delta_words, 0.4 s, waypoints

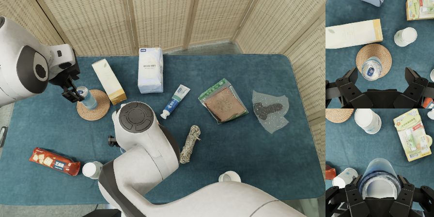R -107 689 109, -18 98 -1, 98 19 5, 62. L -300 654 309, 18 98 3, 36 -3 -93, 85. Camera 876, 1 94 33, 100 -2 0

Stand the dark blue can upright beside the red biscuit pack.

R right 27 up 26 away 27 tipnear 2 tipleft 26 close 40 L right 52 up 16 near 40 tipaway 6 cw 4 tipright 26
